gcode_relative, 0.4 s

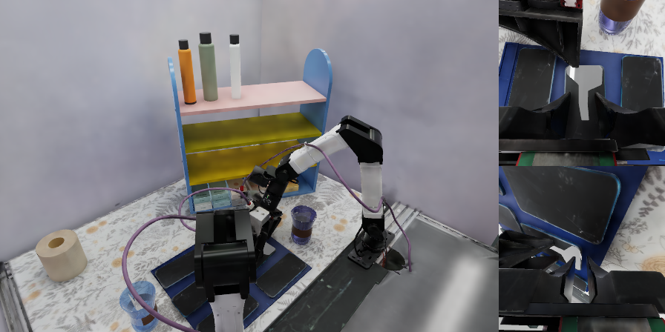R 267 -71 26, 6 50 -86, 7 -86 -50, 18. L 241 -3 30, 6 -84 -54, -100 -8 0, 41. Camera -201 457 750, 60 -59 -54, -70 -71 0

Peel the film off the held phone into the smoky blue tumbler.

T1 G91 G1 X-0.2 Y1.1 Z-2.0 A0.0 B0.0 C0.0 S18.0
T2 G91 G1 X-0.3 Y0.1 Z0.4 A-0.2 B-0.2 C0.0 S39.7
